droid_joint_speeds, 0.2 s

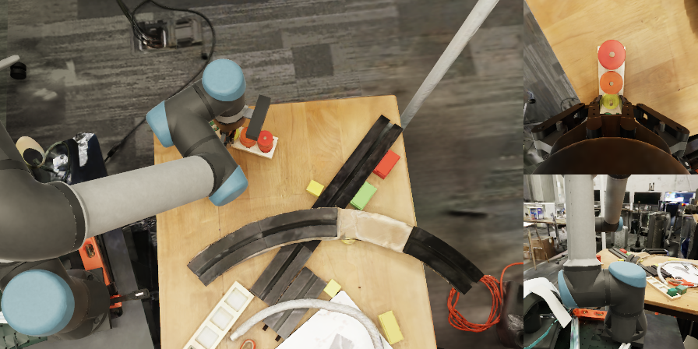R joints -159 -72 118 -136 -90 52, 420 306 35, 0 0 -100, -51 -86 0, 34. Camera 394 -101 1181, 6 25 -97, 98 -22 0

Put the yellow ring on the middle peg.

[0.00, 0.02, 0.01, -0.02, 0.00, 0.00, 1.00]
